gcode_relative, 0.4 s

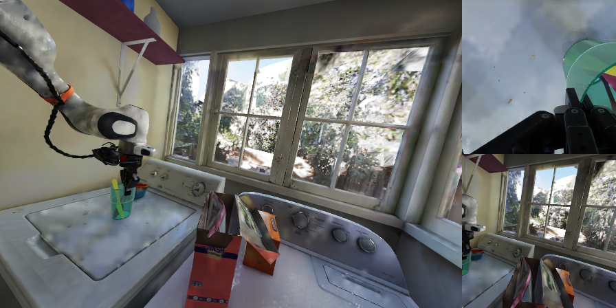R 600 94 143, 2 5 -100, 17 98 5, 4. Camera 263 -471 418, 92 37 -8, 38 -91 17

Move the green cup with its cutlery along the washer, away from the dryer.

G91 G1 X-0.3 Y0.1 Z4.5 A0.0 B0.0 C0.0 S0.4
